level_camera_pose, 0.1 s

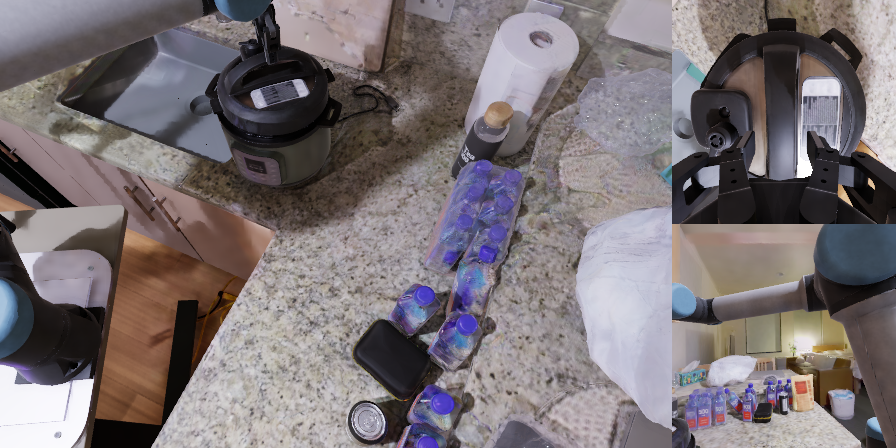R -128 557 655, 0 100 0, 37 0 -93, 46. Camera 878, 0 89 45, 100 0 0
R468639414500600500537500407046

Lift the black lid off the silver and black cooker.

R468643414500600500538500408046
